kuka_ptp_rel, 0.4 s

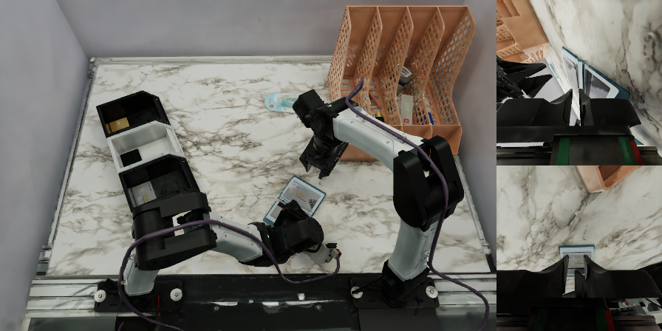R joints 30 106 80 -58 14 63, 307 -143 69, 18 -15 -97, -58 -81 2, 34. L joints -77 111 51 16 -34 64, 213 -81 36, 67 -46 -58, -45 36 -81, 15. Camera -170 43 955, 49 0 -87, -1 -100 0

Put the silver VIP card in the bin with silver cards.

R: PTP_REL {A1 0.66, A2 -0.24, A3 -1.94, A4 1.57, A5 0.05, A6 0.71}
L: PTP_REL {A1 -0.06, A2 0.14, A3 -0.07, A4 0.20, A5 -0.16, A6 0.36}
L: GRIP(14.7)
